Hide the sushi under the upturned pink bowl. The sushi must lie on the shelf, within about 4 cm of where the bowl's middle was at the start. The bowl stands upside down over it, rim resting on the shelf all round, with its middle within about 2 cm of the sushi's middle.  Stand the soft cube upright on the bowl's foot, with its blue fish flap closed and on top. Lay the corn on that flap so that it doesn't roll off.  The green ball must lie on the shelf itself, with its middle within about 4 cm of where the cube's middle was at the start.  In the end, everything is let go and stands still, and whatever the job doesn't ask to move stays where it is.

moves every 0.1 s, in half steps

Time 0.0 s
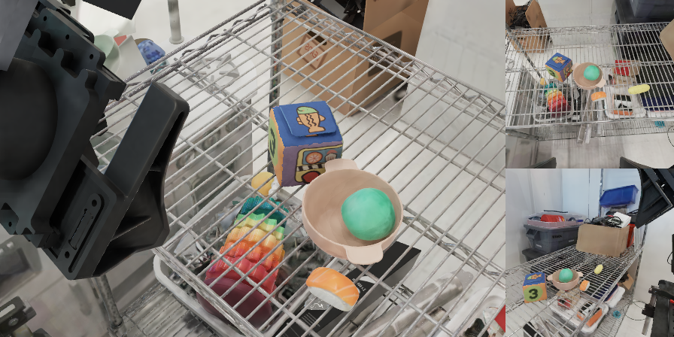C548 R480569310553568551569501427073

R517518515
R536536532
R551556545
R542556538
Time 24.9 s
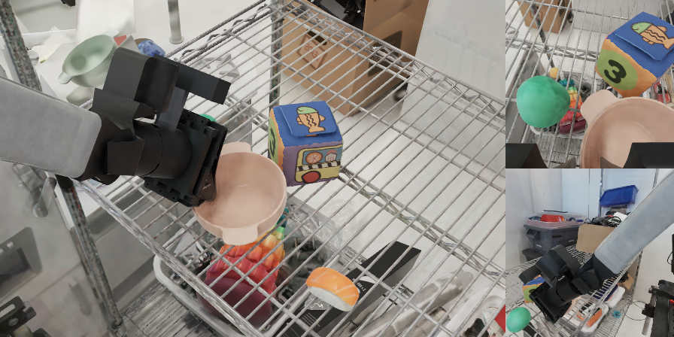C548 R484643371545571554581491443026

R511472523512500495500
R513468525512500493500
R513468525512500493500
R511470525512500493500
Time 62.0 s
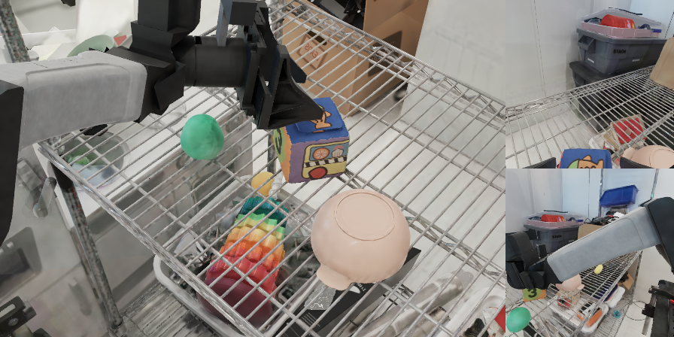C548 R519617390597519518520492402073

R507544510
R504552504492504504500
R502554498490504505500
R500552494490504505500
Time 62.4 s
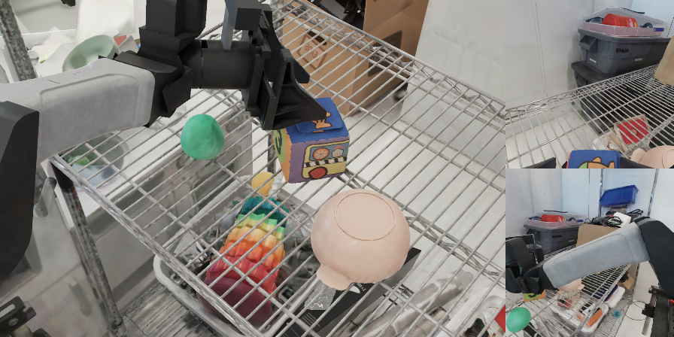C548 R520621393597518519520493402073

R497546490490504505500
R497542488490504505500
R497540488490504505500
R495540488492504504500
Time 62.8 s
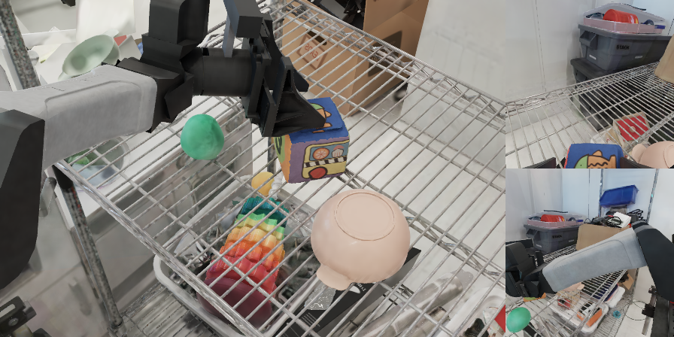C548 R520624393596519518520491402073

R497538488492504504500
R497540486492504504500
R497536486492504502500
R497530488494504502500
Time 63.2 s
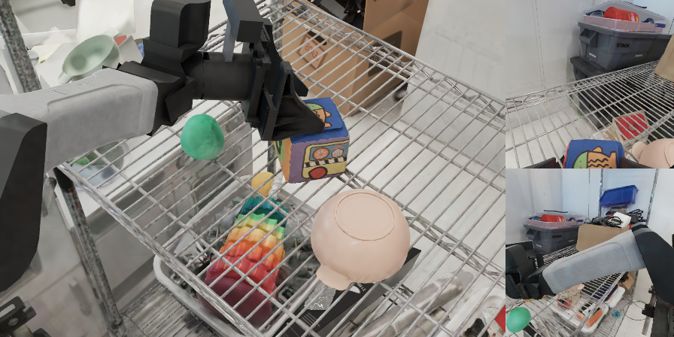C548 R520626393596520518520490403073

R497528488494504502500
R497528488494504502500
R497528488494504502500
R497528488494504502500
R497526490494502502500
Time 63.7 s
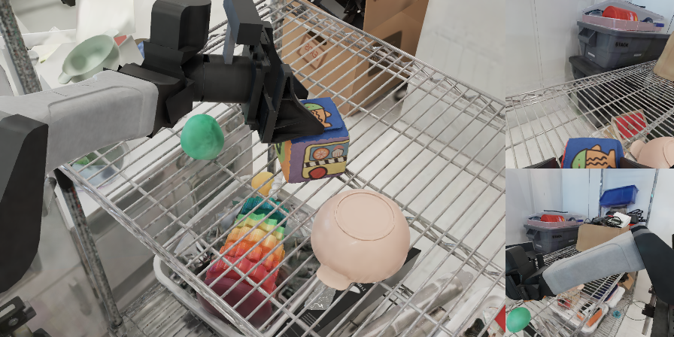C548 R520626392597520517519490402073

R498522492
R496518494
R498518494
R496518494
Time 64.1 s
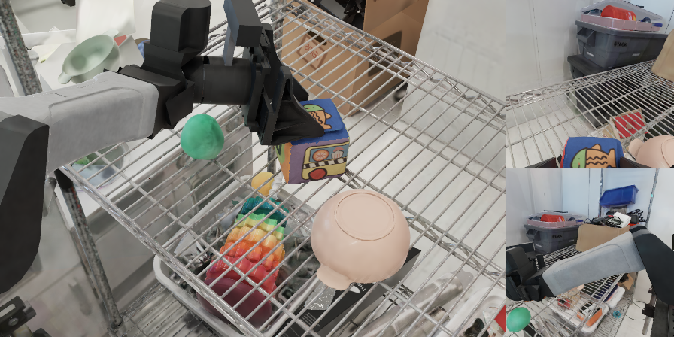C548 R520627391597520516518489402073

R496516496
R498514498
R496512500
R496512500
R496512500
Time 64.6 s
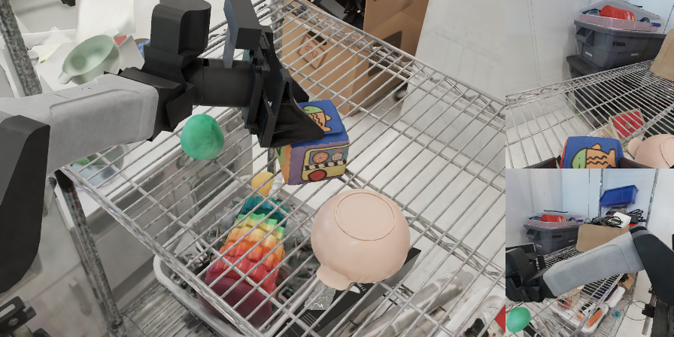C548 R520628391597519515518489402073

R498510500
R498510498
R498510498
R498510498
R498508498
R498508498
R498508498
R498508498
R498508498
R498508498
R500460504504500500500
R502412508512500495500
R503368512520500493500
R505326516527500488500
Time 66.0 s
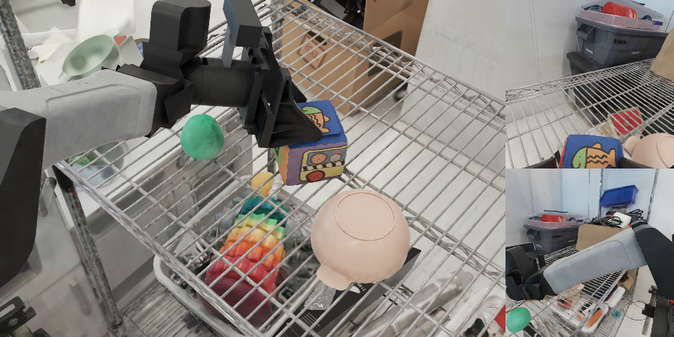C548 R519627390596523516519487403073

R509328520531500486500
R511334521533502484500
R513348521533504482500
R511340511531504482500
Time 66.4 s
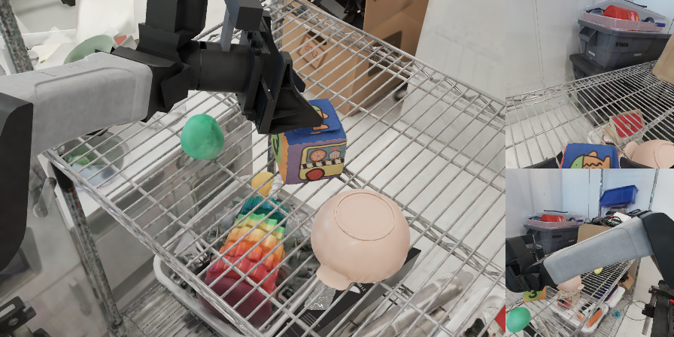C548 R519622391596523518521488403073

R511348509531504484500
R511348511531504482500
R515344519535504482500
R515352519533506482500
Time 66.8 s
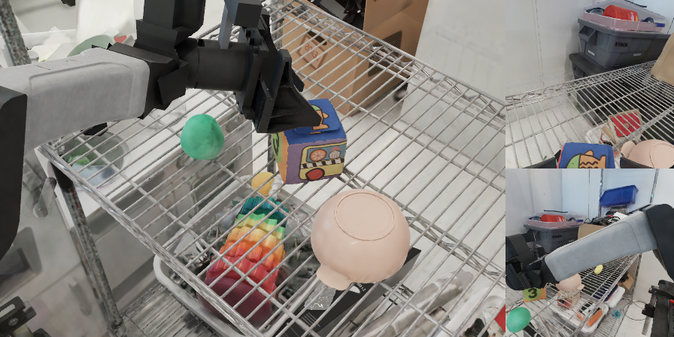C548 R518621390596524518521488403073

R515358517533506482500
R515358517533506482500
R511338511533506482500
R511352509531504482500
